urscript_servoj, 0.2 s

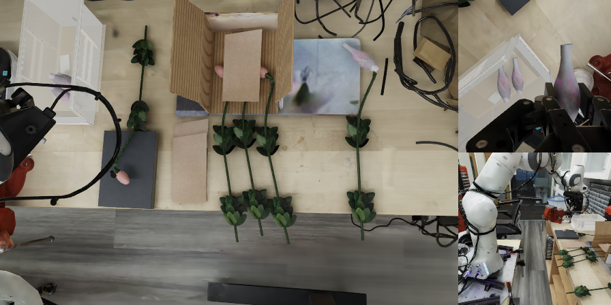R joints 33 37 6 -79 3 130 -14, 602 498 208, 10 21 -97, -77 63 6, 29. Camera 469 -8 865, 12 15 -98, 2 -99 -15
servoj([0.5788, 0.6494, 0.1118, -1.3842, 0.0473, 2.2627, -0.2470])
rq_move(170)

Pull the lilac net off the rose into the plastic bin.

servoj([0.6496, 0.9754, 0.0372, -0.9491, -0.0920, 2.2479, -0.2611])
rq_move(172)
